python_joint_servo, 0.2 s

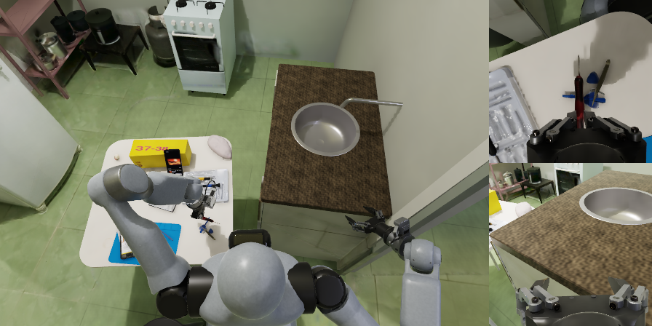R joints -132 50 109 123 51 -34 -56, 294 -435 242, 74 34 -58, 41 -91 -1, 90. L joints 105 67 -43 -117 -55 12 28, 362 208 75, -1 -1 -100, -94 35 1, 12. Camera -110 8 1317, 52 -1 -85, -4 -100 -2
right.servo_j([-2.298, 0.877, 1.897, 2.142, 0.897, -0.601, -0.974])
right.gripper.move(0.090)
left.servo_j([1.832, 1.166, -0.744, -2.044, -0.963, 0.213, 0.491])
left.gripper.move(0.012)

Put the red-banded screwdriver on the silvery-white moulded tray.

left.servo_j([1.860, 1.177, -0.758, -1.964, -0.994, 0.210, 0.524])
left.gripper.move(0.000)
